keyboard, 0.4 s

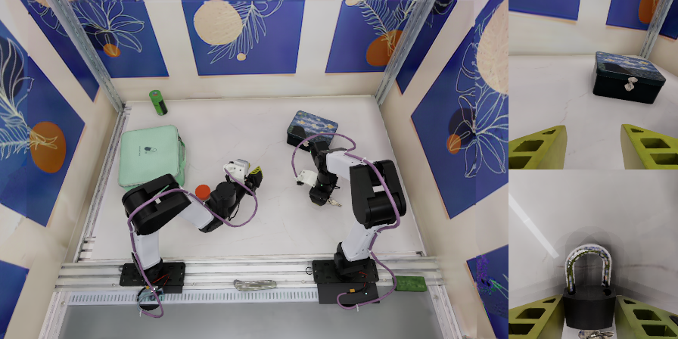R 223 948 451, 5 100 -2, 50 0 86, 31. L -22 827 507, 49 9 87, 86 -22 -46, 34. Camera 961, -2 86 52, 100 2 0

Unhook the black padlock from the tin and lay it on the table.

R> z31
